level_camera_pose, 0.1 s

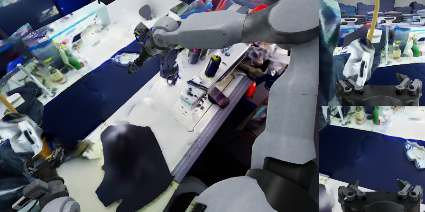R -132 598 547, -53 82 22, 41 2 91, 90. L -467 628 147, -62 30 72, 76 0 65, 90. Camera 852, 0 88 48, 100 0 0
R467650387447582522541502591090 L383657287438530572576500565090

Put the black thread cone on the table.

R471647386452585521540500592090
